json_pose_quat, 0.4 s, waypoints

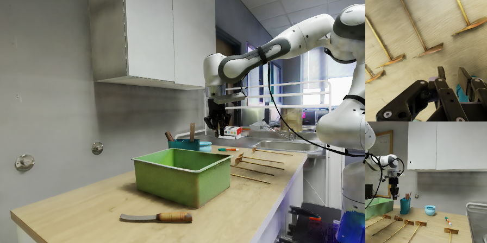R 497 -74 170, -1 -12 -99, 49 86 -12, 25. Camera 75 786 292, 59 -81 -6, -81 -59 -4
{"arm": {"position": [0.497, -0.074, 0.170], "rotation": [0.009, 0.254, 0.965, -0.062], "gripper": 0.025}}

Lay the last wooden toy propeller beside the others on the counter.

{"arm": {"position": [0.548, 0.090, 0.165], "rotation": [-0.004, 0.422, 0.906, -0.018]}}
